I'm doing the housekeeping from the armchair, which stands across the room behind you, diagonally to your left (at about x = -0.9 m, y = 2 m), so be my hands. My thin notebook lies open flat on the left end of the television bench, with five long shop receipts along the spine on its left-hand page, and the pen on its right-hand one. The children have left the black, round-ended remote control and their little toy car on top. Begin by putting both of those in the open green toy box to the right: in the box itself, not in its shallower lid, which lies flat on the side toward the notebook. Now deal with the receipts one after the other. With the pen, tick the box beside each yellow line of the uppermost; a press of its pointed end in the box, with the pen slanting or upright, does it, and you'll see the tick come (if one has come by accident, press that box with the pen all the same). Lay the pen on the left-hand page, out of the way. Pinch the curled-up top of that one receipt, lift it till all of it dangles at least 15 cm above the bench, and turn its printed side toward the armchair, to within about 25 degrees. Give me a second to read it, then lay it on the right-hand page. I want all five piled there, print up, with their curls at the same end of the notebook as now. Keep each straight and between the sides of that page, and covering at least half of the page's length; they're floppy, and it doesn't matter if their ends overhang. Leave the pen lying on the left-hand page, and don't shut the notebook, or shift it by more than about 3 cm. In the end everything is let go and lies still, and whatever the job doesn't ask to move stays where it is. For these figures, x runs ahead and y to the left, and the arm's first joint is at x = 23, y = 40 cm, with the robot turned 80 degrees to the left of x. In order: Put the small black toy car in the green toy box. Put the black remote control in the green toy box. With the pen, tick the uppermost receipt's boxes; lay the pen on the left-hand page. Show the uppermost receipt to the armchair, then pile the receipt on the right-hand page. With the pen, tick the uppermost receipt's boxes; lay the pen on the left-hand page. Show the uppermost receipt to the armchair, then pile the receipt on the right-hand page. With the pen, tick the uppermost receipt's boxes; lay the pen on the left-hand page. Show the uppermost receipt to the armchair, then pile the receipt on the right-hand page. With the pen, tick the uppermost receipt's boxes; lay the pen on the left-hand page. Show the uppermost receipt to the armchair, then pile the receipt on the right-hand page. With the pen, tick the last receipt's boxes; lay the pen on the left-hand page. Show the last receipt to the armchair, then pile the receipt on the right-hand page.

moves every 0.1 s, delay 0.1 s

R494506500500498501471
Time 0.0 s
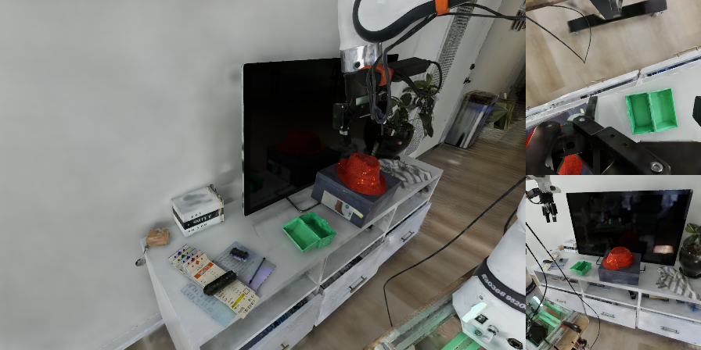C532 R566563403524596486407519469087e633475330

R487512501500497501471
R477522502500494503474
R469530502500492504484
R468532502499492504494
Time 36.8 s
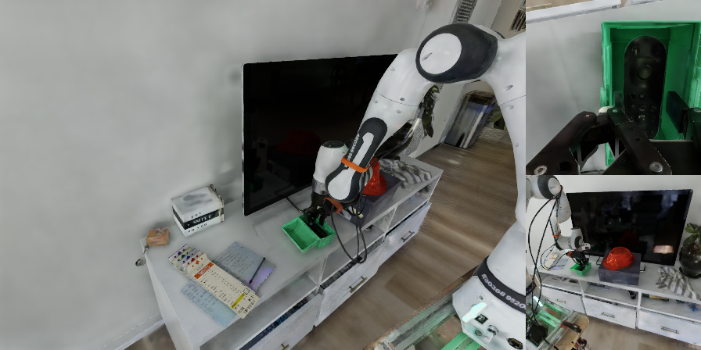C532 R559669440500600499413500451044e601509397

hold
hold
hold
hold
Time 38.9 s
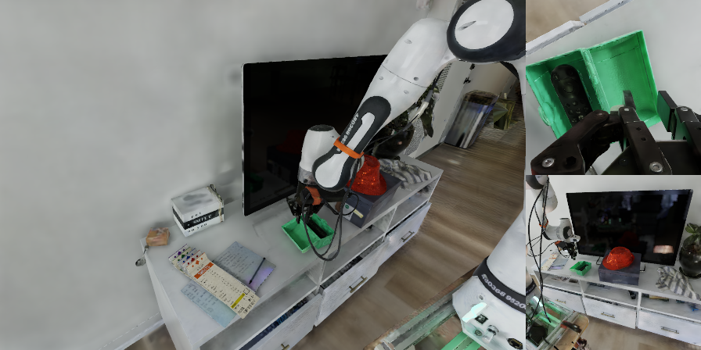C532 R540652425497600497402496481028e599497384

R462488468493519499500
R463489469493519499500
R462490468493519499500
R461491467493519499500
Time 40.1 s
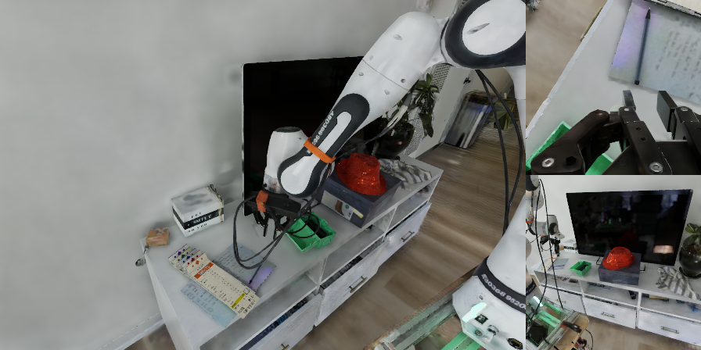C532 R510647401493599489405497532028e588499375

R482498484494508499500
R484498485494507498500
R486498486494506498500
R487498487495505498500
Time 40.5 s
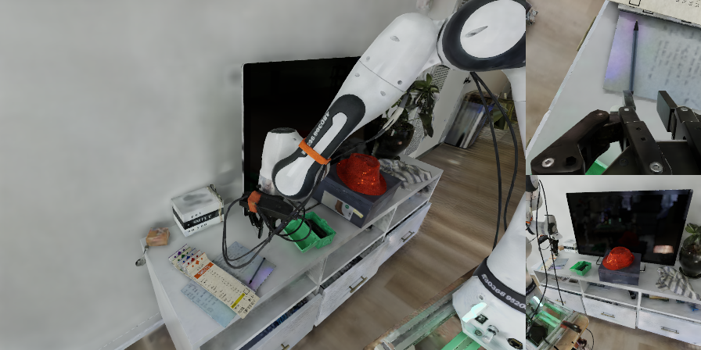C532 R507647398492599488408497538028e587500374

R487498487495505499500
R487498487495505499500
R489498488495504499500
R492498490495503499500
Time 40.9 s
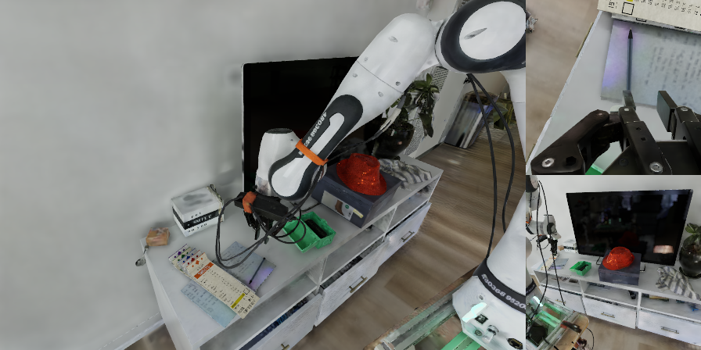C532 R505647397492599488409498541028e586500374

R494498492495502499500
R495498493496501499500
R495498493496501499500
R495498493496501499500
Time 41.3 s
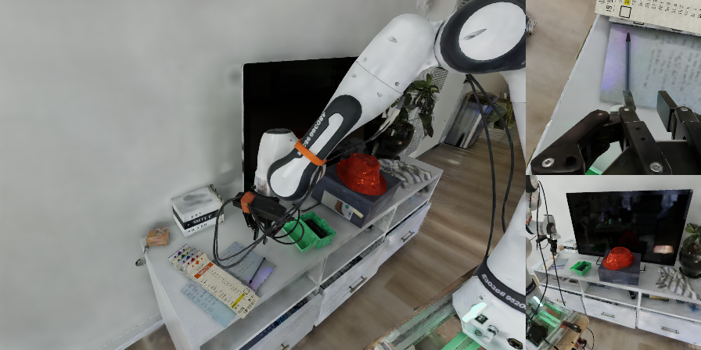C532 R504647396492599487410498543028e586500374

R495498493496500499500
R496499495
R498500497
hold
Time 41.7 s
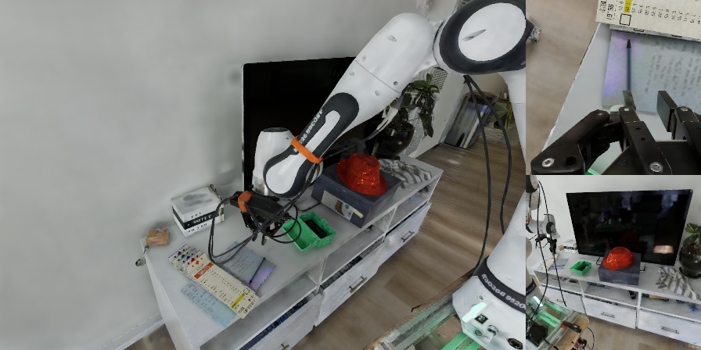C532 R503646395493599484410500544028e585501373

hold
hold
hold
hold
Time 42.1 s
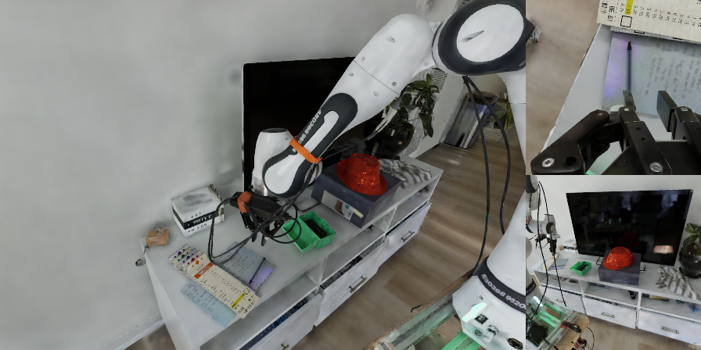C532 R503646394493598484410501543028e585501374

hold
R500511499
R500524498
R499538496
R497548496
R495550497
